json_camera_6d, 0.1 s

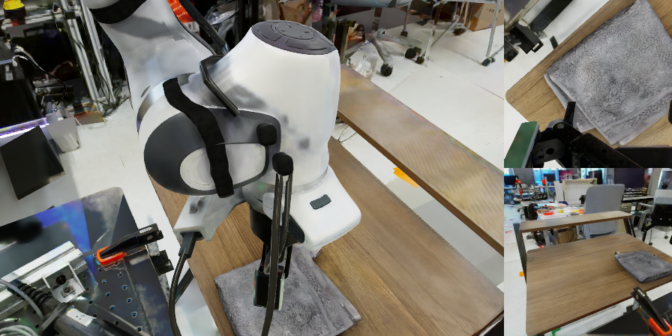R 34 150 540, 0 75 66, 21 -64 73, 88. Camera 589, 0 -75 -66
{"arm": {"position": [0.034, 0.150, 0.540], "rotation": [-0.977, -0.139, 0.161, 0.212, -0.645, 0.734], "gripper": 0.088}}

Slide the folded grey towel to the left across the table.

{"arm": {"position": [0.051, 0.184, 0.568], "rotation": [-0.979, -0.139, 0.151, 0.205, -0.648, 0.734], "gripper": 0.088}}
